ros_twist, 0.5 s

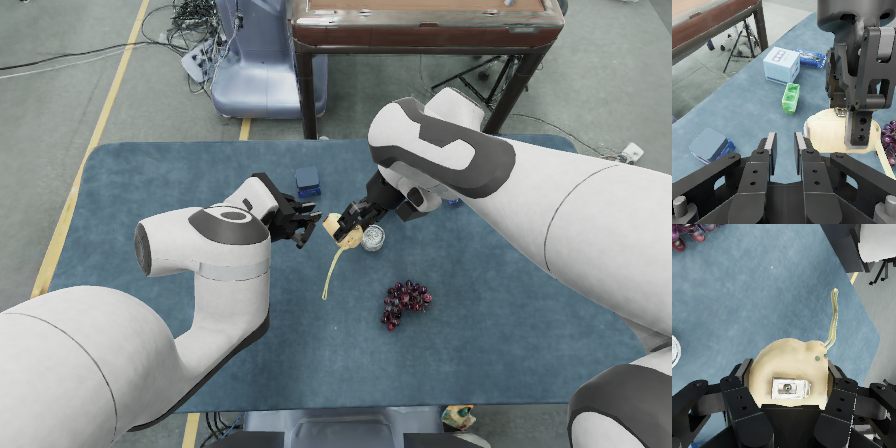R 485 0 189, -37 53 -76, -46 61 64, 61. L 511 81 227, 48 -60 -64, -79 -61 -3, 17. Camera 193 28 871, 41 0 -91, 1 -100 0

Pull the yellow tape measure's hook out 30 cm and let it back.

right_twist: {linear: {x: -0.014, y: 0.001, z: -0.016}, angular: {x: -0.27, y: -0.18, z: 0.00}}
right_gripper: {position: 0.021}
left_twist: {linear: {x: -0.066, y: 0.187, z: 0.038}, angular: {x: -0.01, y: 0.01, z: 0.00}}
left_gripper: {position: 0.057}
